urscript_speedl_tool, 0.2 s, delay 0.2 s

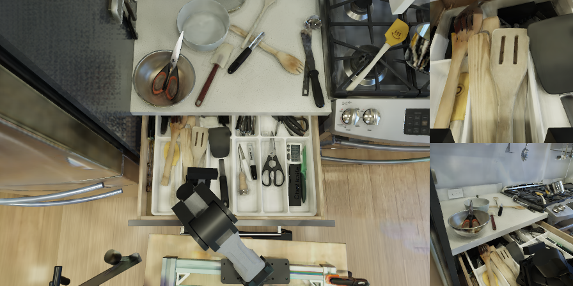R -65 1125 136, -12 61 79, 98 20 -1, 27. Camera 1022, 1 97 23, 100 -1 0

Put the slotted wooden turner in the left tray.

speedl(in_tool([0.084, -0.015, -0.066, -0.01, -0.02, -0.01]), a=5)
rq_move(162)
